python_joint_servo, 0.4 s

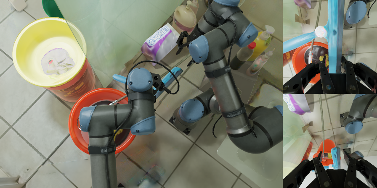R joints -111 -56 -93 -126 117 79, 160 -366 484, 10 44 -89, -98 21 0, 66. L joints -137 -81 -81 -108 90 46, 177 -93 447, 0 0 -100, -100 7 0, 47. Camera 9 110 1427, 19 -24 -95, -78 -63 0
right.servo_j([-1.945, -0.978, -1.617, -2.197, 2.036, 1.377])
right.gripper.move(0.066)
left.servo_j([-2.393, -1.407, -1.416, -1.890, 1.573, 0.806])
left.gripper.move(0.047)

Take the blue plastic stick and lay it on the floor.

right.servo_j([-1.799, -0.934, -1.666, -2.206, 2.119, 1.374])
left.gripper.move(0.007)
